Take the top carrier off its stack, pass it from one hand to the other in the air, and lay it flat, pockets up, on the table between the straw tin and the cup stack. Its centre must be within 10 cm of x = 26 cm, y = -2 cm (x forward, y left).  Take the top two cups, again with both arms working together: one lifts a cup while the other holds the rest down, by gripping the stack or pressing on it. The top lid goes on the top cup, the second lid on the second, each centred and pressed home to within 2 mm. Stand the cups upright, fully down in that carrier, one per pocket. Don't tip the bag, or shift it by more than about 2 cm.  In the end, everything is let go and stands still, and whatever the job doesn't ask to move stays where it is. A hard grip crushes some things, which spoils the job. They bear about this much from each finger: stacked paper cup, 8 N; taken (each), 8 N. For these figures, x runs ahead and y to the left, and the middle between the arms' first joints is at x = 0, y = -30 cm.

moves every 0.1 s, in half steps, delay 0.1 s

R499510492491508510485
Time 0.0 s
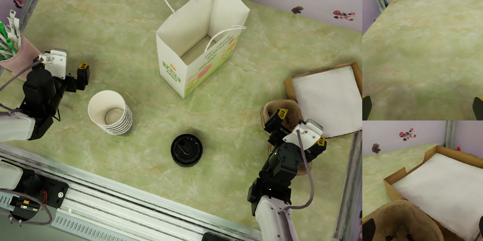C576 R580694298556531577580502440093 L413708349505542591598516487093

R496518482482516521485
R495508479477524531492
R495484480480532534500
R496474476480536534500
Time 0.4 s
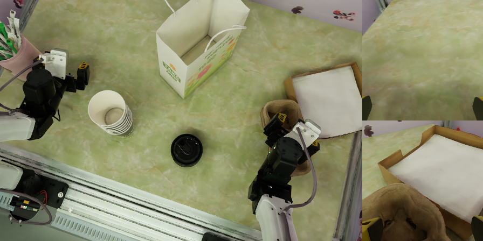C576 R578697296555544571578504437079 L413708349505542591598516487093

R495486466474540536500
R491500456467540541500
R490500453466540541500
R488498453467540539500
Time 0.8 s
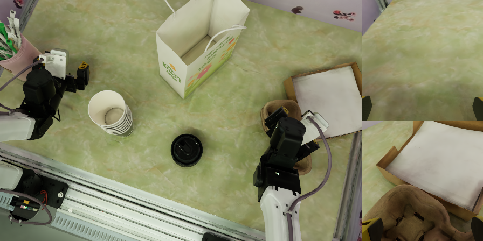C576 R576693296554561558567512426079 L413708349505542591598516487093

R486504454465538539500
R485510455462538538500
R483508455463536540500
R479502458465534539500
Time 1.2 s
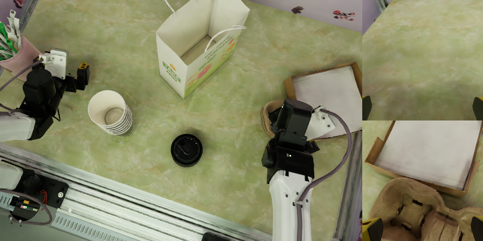C576 R575690294549577542551513415079 L413708349505542591598516487093

R477500457466534541500
R476500455464534542500
R476500455464534542500
R479498452462534543500
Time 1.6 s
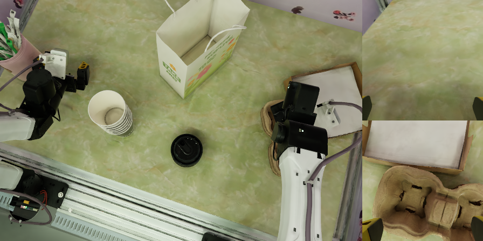C576 R572688293537589526537512408079 L413708349505542591598516487093

R478496448462534543500
R484492459467532539500
R492490469470528536500
R492494471475520525500
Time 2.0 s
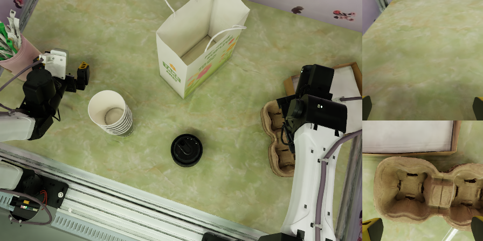C576 R571685293523597512522507403079 L413708349505542591598516487093

R493500467480514515500
R489504461482508510500
R493502468486506507500
R497502473487506505500
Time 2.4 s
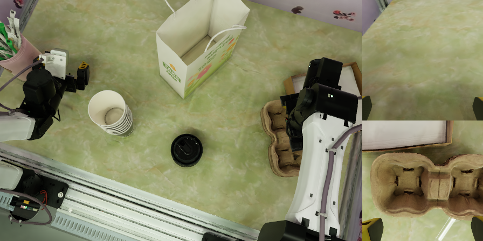C576 R570685293516598507516505401079 L413708349505542591598516487093

R498500475489506504500
R499500479490504501500
R501500485492502501500
R501502491
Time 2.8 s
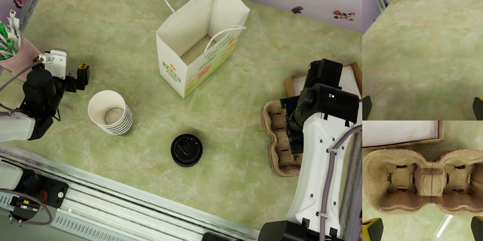C576 R569685290515599503515501401079 L413708349505542591598516487093

R503502497
hold
hold
hold
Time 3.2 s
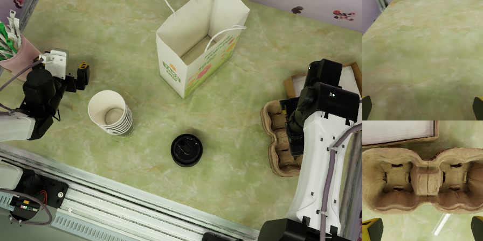C576 R569685289514599501514499401079 L413708349505542591598516487093

hold
R500510500500498513500
R496520501498496526500
R498534501496496539500
R496542499496494550500
R494546500497494554500
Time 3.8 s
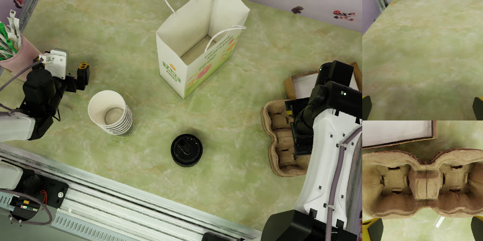C576 R572688289507600500512499401079 L413708349505542591598516487093

R494544500497494554500
R493542504500492549500
R494536506502492542500
R491530505503492535500
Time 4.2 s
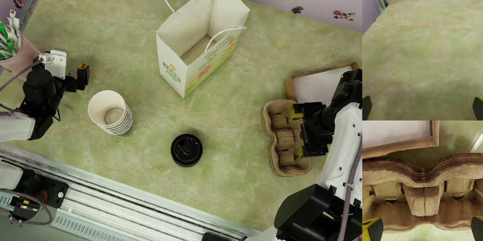C576 R576697289483598496510498400079 L413708349505542591598516487093

R487518505503494527500
R486514503503494520500
R485512501503494514500
R487514500502496512500
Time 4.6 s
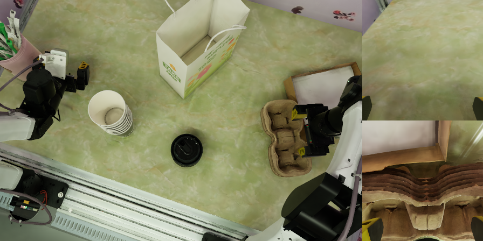C576 R577701290474596496510499401079 L413708349505542591598516487093

R491516499501496510500
R491522499501496510500
R493526498501496510500
R492524501501498510500
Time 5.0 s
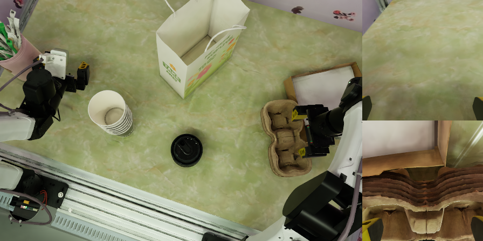C576 R578702289473596496510498401079 L413708349505542591598516487093

R490520501501498510500
R487518500501496508500
R486514503503496508500
R486512503503496508500
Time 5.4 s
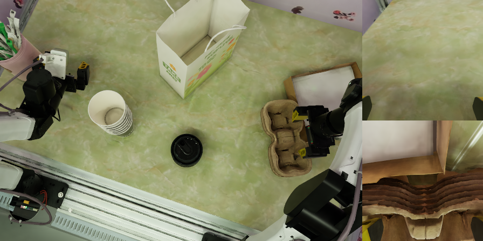C576 R578703289472596495510498401079 L413708349505542591598516487093

R486512503503496508500
R487510500503496508500
R489508499502498506500
R494506500
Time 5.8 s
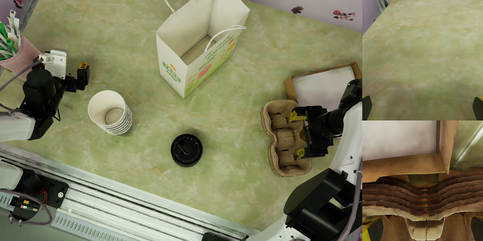C576 R577704289470595496511499401079 L413708349505542591598516487093

hold
hold
hold
hold
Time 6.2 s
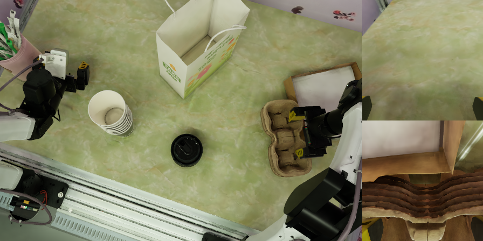C576 R577705289469595496512500401079 L413708349505542591598516487093

hold
R500500500498500501477
R500498500498500501477
R500498500500500500489
hold
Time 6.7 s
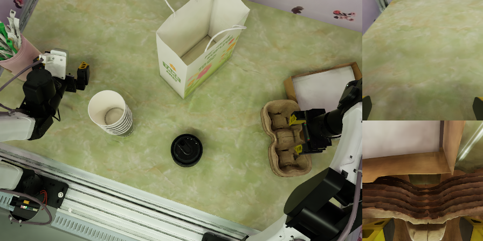C576 R577705289469595496512500401058 L413708349505542591598516487093

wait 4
R499486496498500501500
R496474493496500501500
R496454495
R497440497500500500500
R499426496507500496500
